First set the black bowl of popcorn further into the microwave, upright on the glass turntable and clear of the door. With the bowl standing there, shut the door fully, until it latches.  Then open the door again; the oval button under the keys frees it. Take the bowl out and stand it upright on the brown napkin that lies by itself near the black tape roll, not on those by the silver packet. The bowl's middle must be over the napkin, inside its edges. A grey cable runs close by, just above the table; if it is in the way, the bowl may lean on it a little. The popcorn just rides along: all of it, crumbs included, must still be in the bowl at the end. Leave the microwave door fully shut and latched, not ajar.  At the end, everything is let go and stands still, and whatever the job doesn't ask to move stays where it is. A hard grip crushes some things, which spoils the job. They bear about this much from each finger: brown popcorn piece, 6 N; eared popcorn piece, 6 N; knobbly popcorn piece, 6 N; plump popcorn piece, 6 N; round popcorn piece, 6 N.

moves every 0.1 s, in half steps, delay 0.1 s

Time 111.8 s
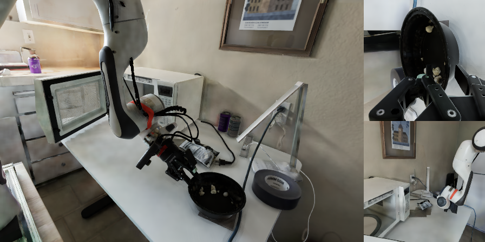C522 R521607369573552457454585525040e439465361

hold
hold
hold
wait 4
R497500503
R497498503
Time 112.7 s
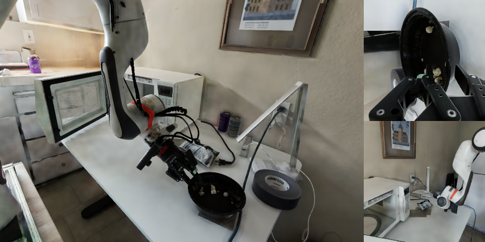C522 R521607369573553457454585525040e439465361

R497498503
R498496501
hold
hold
hold
hold
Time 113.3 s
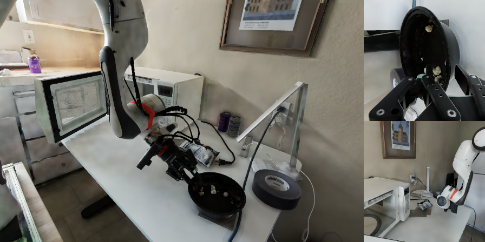C522 R521607369573553457453585526040e439465361

hold
hold
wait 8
R479486512
R460472524
R430448544500496503500
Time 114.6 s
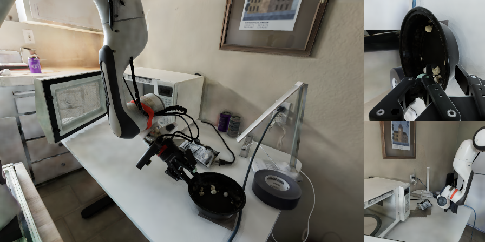C522 R519606371573554458452584525040e437463360

R406426556498494504500
R397410567499482511460
R394400569500472516460
R397400567503464521463
R400404564504460526474
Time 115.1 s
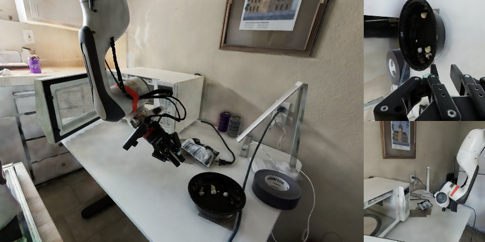C522 R504594385574560469442580518017e425453354

R401406563503460529484
R400410564503458529494
R398412568503458529500
R398414571505458527500
R405424568504462526500
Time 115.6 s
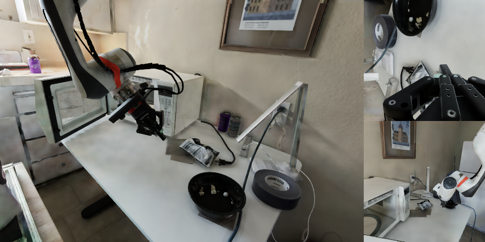C522 R487579399566574491426567501000e409442339

R411432562504466523500
R419442559504470520500
R420450557504472520500
R421454559504472520500
R421456559503472521500
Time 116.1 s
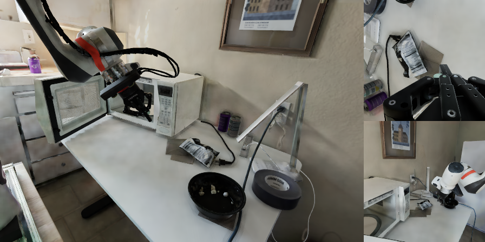C522 R472567410557582506419557485000e398439328

R440468543503480516500
R440470543503480516500
R435472547503480516500
R427470557503476519500
R442476546503482516500
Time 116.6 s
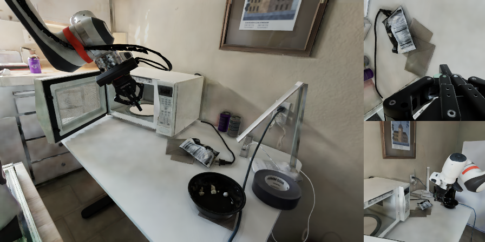C522 R461561419548587514418550472000e394439323

R439476549501482517500
R436476552501480517500
R427472559501476520500
R441476551501482517500
R440476553500482516500
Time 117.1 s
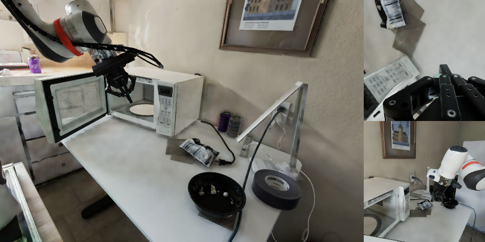C522 R449556427537590522419543460000e393439319

R439476557500480516500
R428474564499478517500
R443480554497484515500
R440480553496482517500
R437482556496480517500
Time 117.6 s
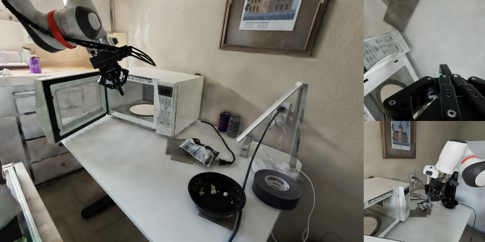C522 R439552436527592528423538449000e394439318

R427480562494478518500
R440486553495484515500
R437488556493482516500
R434490561491480518500
R425490569493476519500
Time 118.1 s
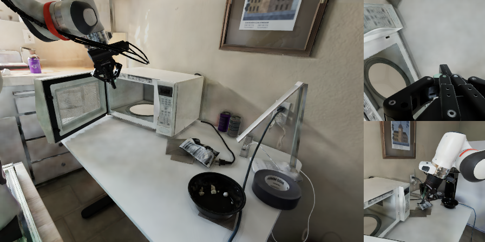C522 R427547443517593531428533439000e396439318

R438494560492482515500
R437494562492482515500
R431494564491480518500
R422490572493476519500
R437494562493482516500
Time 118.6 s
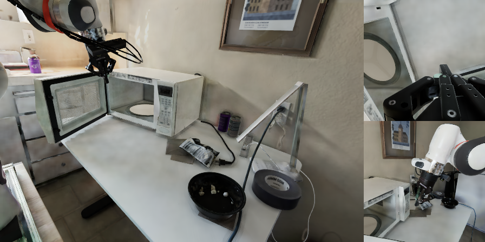C522 R416543452505594533436528429000e397439322

R434494564492480515500
R429492565491478518500
R419490571491476518500
R432494563492480515500
R429494565492480515500
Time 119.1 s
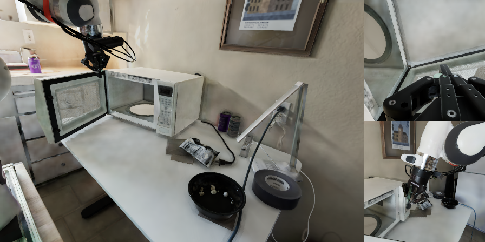C522 R405540461494595532445524420000e397439329

R425494566491478518500
R416490574493476519500
R431494564493480516500
R425494566493480516500
R421494567491478518500
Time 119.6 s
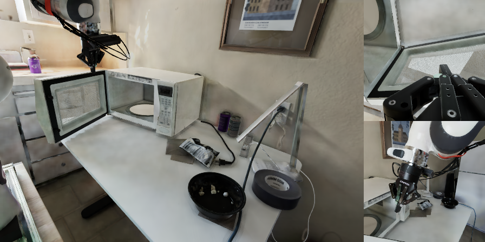C522 R394536469483594530454520413000e396440336

R410490574491474518500
R424494565492480515500
R418494567492480515500
R411496568493478516500
R402492573494476518500
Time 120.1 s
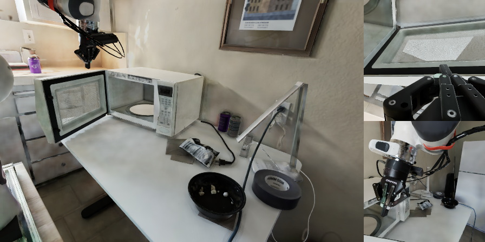C522 R383533477473593526465516408000e395442344

R417498563495480515500
R410506558493484514500
R403512553493488511500
R389514552493488511500
R406514543492490509500
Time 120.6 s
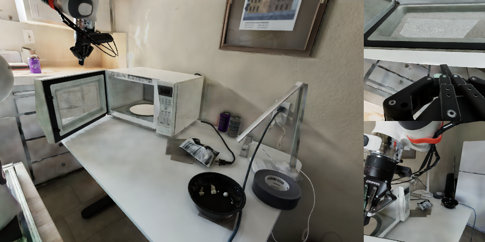C522 R371531485467591523474515405000e393445352

R405528539492494509500
R404542535491498508500
R399550533491502508500
R412544530492504506500
R437550528495506507500
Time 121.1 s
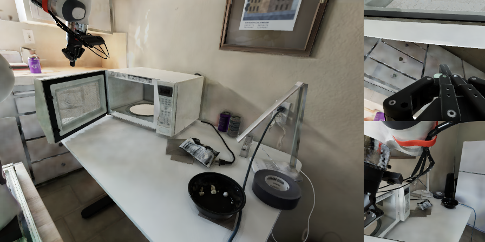C522 R357535488464591520479513403000e390447358

R460554527497506505500
R473558523497506505500
R476558518497506505500
R475552514497504505500
R475546511497504505500
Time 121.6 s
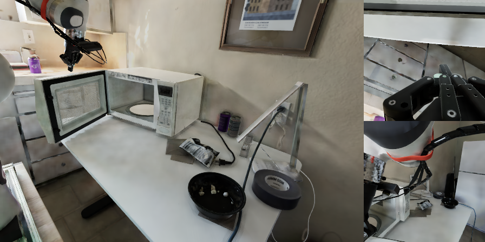C522 R355542490464591520477512403000e389449362

R474542509497502505500
R475540508
R477540507
R478540508
R478536508
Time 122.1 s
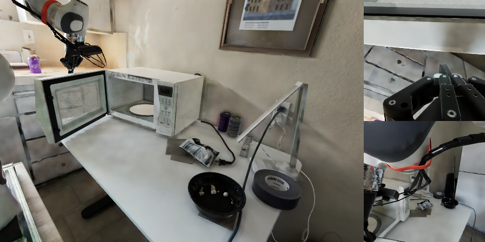C522 R355546490464591520477512403000e389450364

R478530508
R480524507
R480520507
R478520505
R481518506
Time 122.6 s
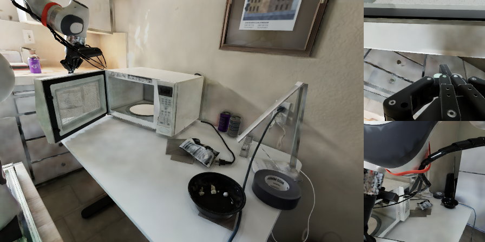C522 R354548490463591519476511403000e389451365

R487514506
R492506506
R497500505
R497494505
R498492504
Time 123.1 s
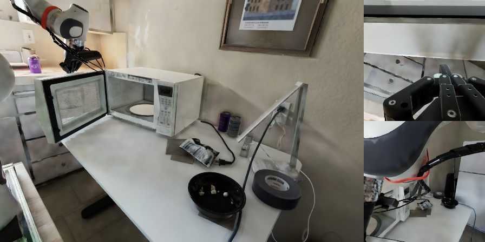C522 R352550490462591519476510404000e388452366

R498494504
hold
hold
hold
hold
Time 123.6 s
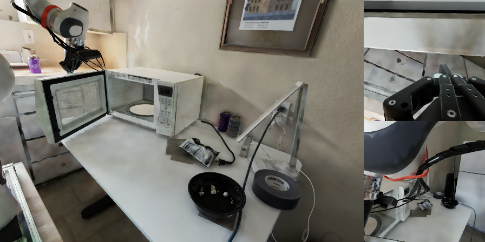C522 R352550491462591520476511404000e388452366

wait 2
R518500493
R535500489
R548502483
R556502476
R569500457502506493500
R579498438501510486500
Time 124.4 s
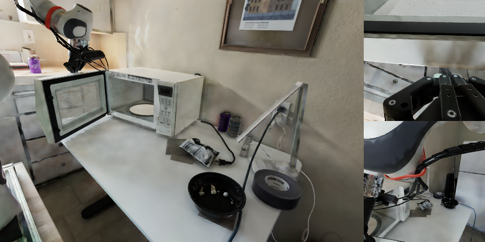C522 R359551492463591520475511404000e389451365

R560494438502510487500
R571494429504512480500
R581496426505518478500
R581496426505518478500
R588498425503518479500
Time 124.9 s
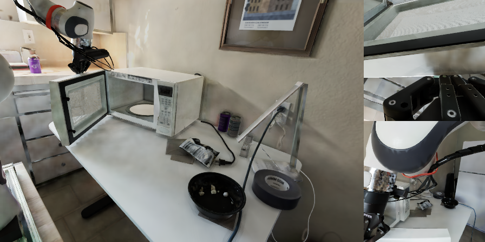C522 R370550485473593524470515406000e391448359

R595498427504518480500
R599498429503518482500
R576498441503514485500
R578498444501512486500
R582498448501512486500
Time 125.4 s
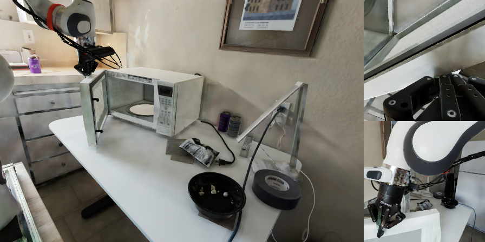C522 R385550477484595526465519408000e394444351

R595496451501514486500
R574496458502512487500
R580496461501512489500
R584496466501512489500
R593496468501512489500
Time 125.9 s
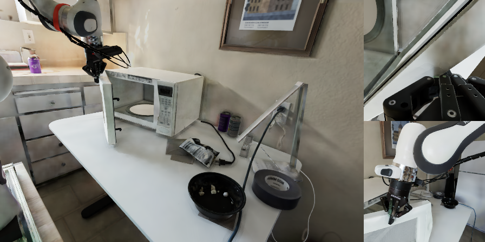C522 R399550474491596526460520410000e396443348

R576496469501510489500
R580494471501510489500
R585494473501512489500
R593494473500512487500
R574494476499510490500
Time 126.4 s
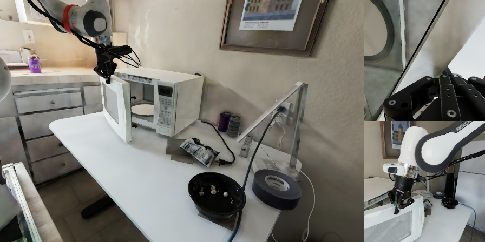C522 R414550472497597525457522413000e398443347

R578492481499510490500
R581492487499510490500
R592492490500512487500
R601492495498512486500
R605494500498512486500
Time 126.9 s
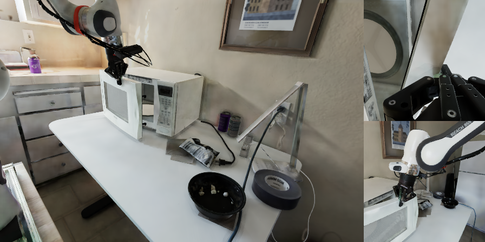C522 R429549470504597525453524415000e400443347

R602498505498512486500
R597502512498512486500
R592502516498512486500
R582502525502510487500
R574502532504508489500
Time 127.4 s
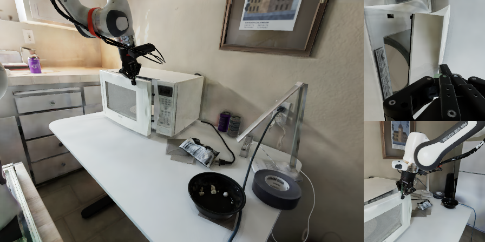C522 R446548472512596524450527418000e402444351

R565502537505506490500
R563502541508506491500
R551502541506504492500
R543502542505502493500
R540498544505502493500
